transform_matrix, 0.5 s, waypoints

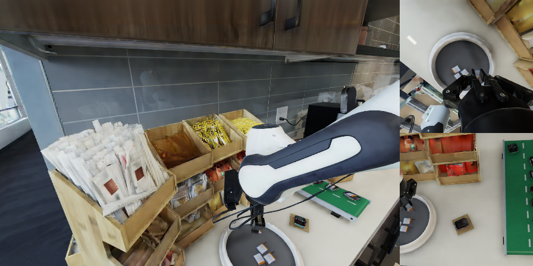R 421 144 64, 1 2 -100, 73 -68 0, 21. Camera 167 491 528, 81 -49 -32, -53 -85 -4
matrix: 0.679 0.734 0.013 0.421 0.734 -0.679 0.016 0.144 0.020 -0.001 -1.000 0.064; gripper: 0.021

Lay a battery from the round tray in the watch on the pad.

matrix: 0.673 0.739 -0.003 0.418 0.739 -0.673 -0.001 0.143 -0.002 -0.002 -1.000 0.074; gripper: 0.000
